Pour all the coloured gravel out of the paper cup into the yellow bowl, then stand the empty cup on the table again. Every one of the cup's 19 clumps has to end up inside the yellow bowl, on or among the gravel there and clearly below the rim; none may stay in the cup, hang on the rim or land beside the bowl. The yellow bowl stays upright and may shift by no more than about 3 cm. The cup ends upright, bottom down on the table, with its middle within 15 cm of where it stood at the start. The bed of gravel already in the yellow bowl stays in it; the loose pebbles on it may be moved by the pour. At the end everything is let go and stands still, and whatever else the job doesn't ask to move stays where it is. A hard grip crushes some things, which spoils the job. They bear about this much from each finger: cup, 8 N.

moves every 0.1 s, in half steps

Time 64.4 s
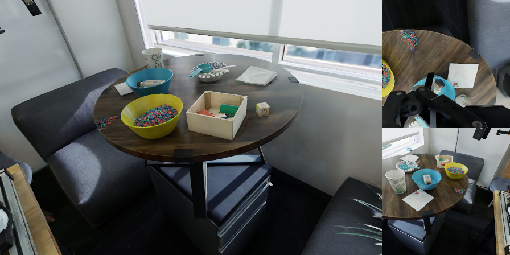C537 R395514407505598517444489582088e333455291

R515510504490488494495
R531520509481474487495
R550534516470458479500
R562538528462448476500
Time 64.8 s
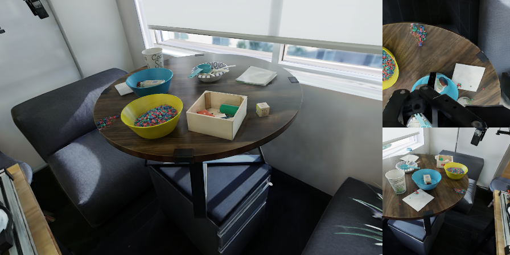C537 R399518406511599509434500575083e336454294

R574544542455438475500
R582546551450432475500
R588548562446428475500
R590550568444426476500
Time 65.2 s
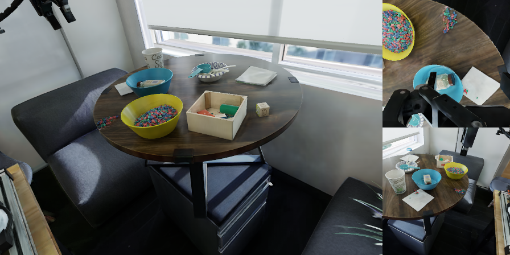C537 R410526411526596491415527545083e345450307

R587550576442424477500
R585550579441424479500
R579550586441426479500
R575550591439426480500
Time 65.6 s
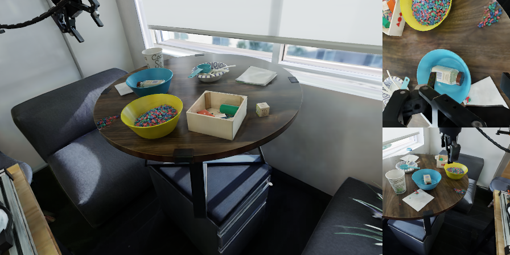C537 R422535421545587478411546500083e357450324

R567554598439428480500
R561556604438428481500
R552560613437430479500
R546564618437430479500
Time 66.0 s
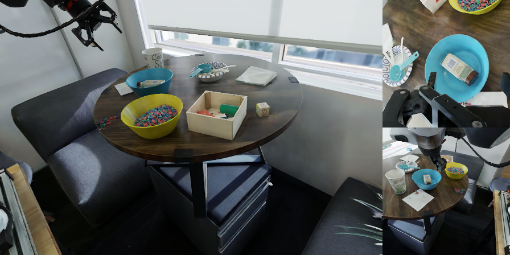C537 R431544435564572474426548453083e369455341

R533568624437432479500
R526572627436434478500
R514576631435434476500
R504580633435436476500
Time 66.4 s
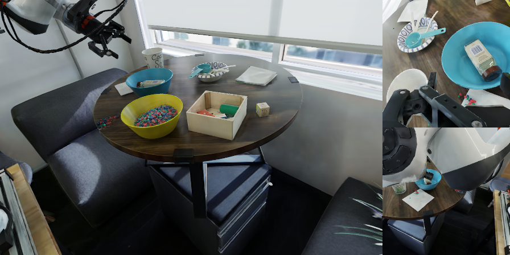C537 R433556452581555480456535417083e375465358

R493586632434438474500
R486588631433440472500
R497582614443448474500
R513576596453458476500
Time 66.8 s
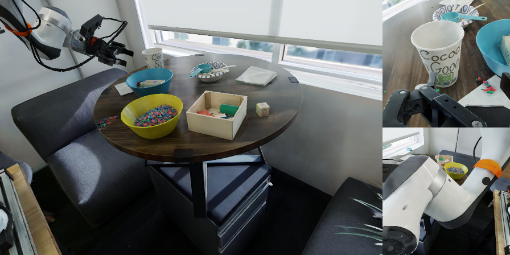C537 R431570469591540494489510401083e377478372

R537552562470476483500
R554530538482488491500
R546506522491496495500
R531494518
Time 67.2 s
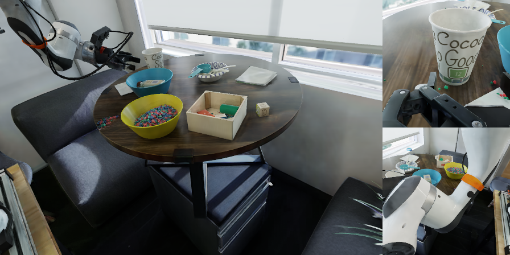C537 R436577473594534496496500400083e378485377

R515492517
R505494515
R504498513
R504498513
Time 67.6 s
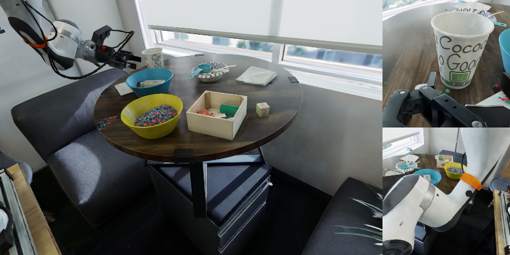C537 R437576474594534496496499400083e378486378

R503500512
R503500507
R504502505
hold
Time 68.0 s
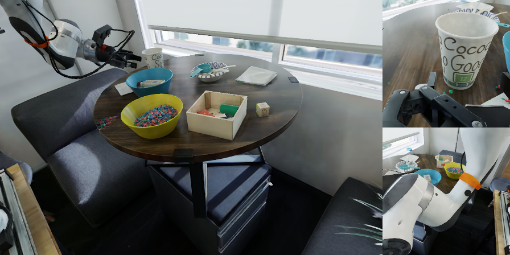C537 R437576475594534497497499400083e378486378

hold
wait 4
R520508499502502499500
R541516498502506499500
R559524498500508500500
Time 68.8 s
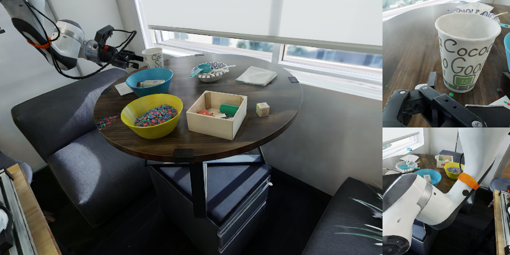C537 R440577475594534496496499400083e379487378

R569530500501510502500
R567532501501510502500
R560528500501510502500
R551524500501510502500
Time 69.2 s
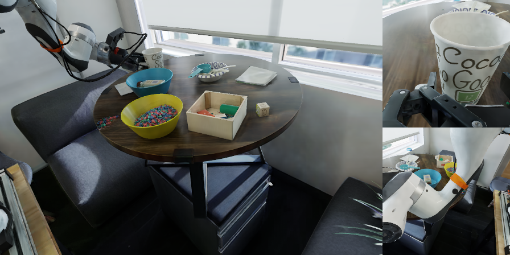C537 R450580474594534491491499400083e382492380

R544522499501508502500
R538518500501508502500
R532518498501508502500
R521512499
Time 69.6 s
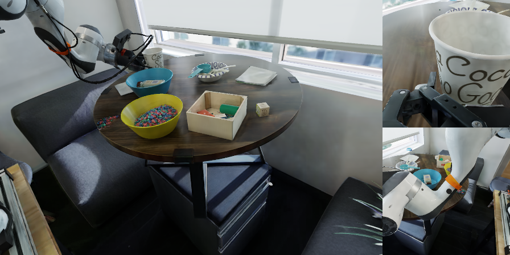C537 R456583474594534489488500401083e384495381

R513510498
R504506498
R501504497
R501504497
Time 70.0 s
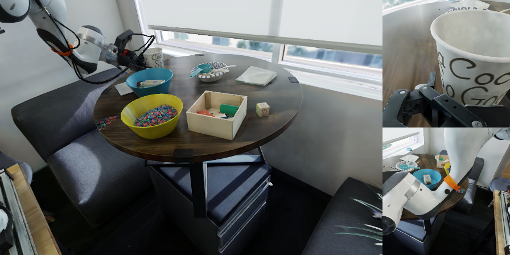C537 R457583474593534488487500401083e384496382

R500504496
R500504496
R497504495
R498504496
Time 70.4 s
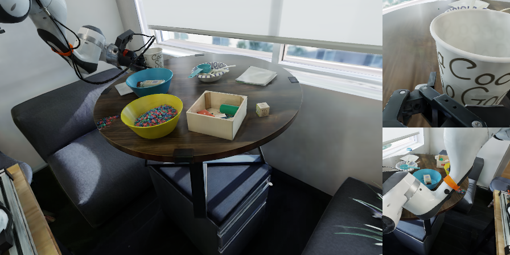C537 R457583474593534487487500401083e384497382

hold
hold
hold
hold
